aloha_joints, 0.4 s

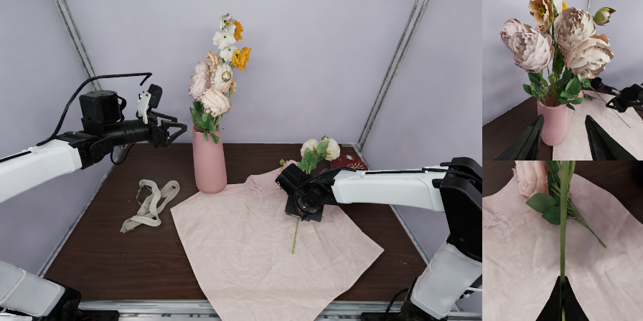R joints 46 98 63 -37 23 60, 299 -189 75, 48 -8 -88, -29 -96 -7, 4. L joints -17 82 68 1 34 3, 393 178 336, 60 -78 -18, -78 -62 7, 57. Camera -157 0 667, 77 0 -64, 0 -100 1
[-0.296, 1.430, 1.187, 0.019, 0.595, 0.049, 0.60, 0.796, 1.704, 1.095, -0.653, 0.398, 1.046, 0.04]

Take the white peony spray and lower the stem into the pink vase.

[-0.424, 1.266, 1.139, 0.041, 0.498, -0.006, 0.61, 0.892, 1.547, 1.026, -0.550, 0.545, 1.088, 0.00]
